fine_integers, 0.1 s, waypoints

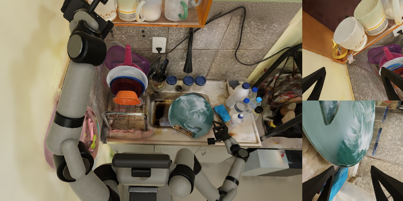R 328 -431 91, 83 37 -41, 33 25 91, 61. L 403 168 822, 89 7 -45, -25 -76 -60, 89. Camera -105 -28 1190, 48 1 -88, 3 -100 1
32783,-43081,9135,11112,19110,11642,6056,40298,16757,82165,-22454,7701,-13429,8932

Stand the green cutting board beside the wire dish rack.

32297,-43594,8635,11125,19451,11775,6118,40296,16719,82077,-22487,7716,-13358,8932
